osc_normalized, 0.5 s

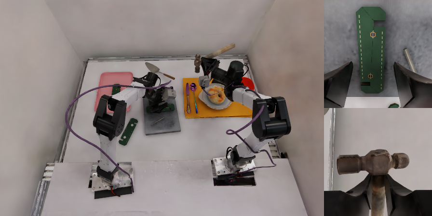R 477 -203 273, 68 73 -6, 8 0 100, 19. L 360 34 65, 0 -54 -84, -100 -2 1, 70. Camera -148 63 954, 49 -4 -87, -11 -99 -2

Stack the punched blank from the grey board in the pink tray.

[0.000, 0.000, 0.000, 0.000, 0.000, 0.000, 1.00, 0.002, 0.004, -0.091, 0.000, 0.000, 0.000, -0.52]
